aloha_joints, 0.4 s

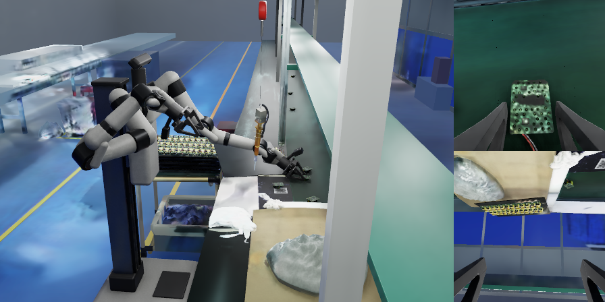R joints 51 73 127 -141 8 -67 -72, 280 -252 353, 78 -1 -62, 1 100 -1, 89. L joints -27 -5 0 -53 0 21 -7, 702 139 19, 83 -15 -54, -17 -98 0, 44. Camera 540 -1687 804, -10 93 -34, 99 11 0
[-0.464, -0.095, -0.004, -0.923, 0.002, 0.374, -0.121, 0.49, 0.894, 1.274, 2.221, -2.463, 0.144, -1.167, -1.250, 0.99]

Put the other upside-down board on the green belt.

[-0.445, -0.078, -0.024, -0.984, 0.024, 0.419, -0.111, 0.51, 0.894, 1.274, 2.221, -2.463, 0.144, -1.167, -1.250, 0.99]
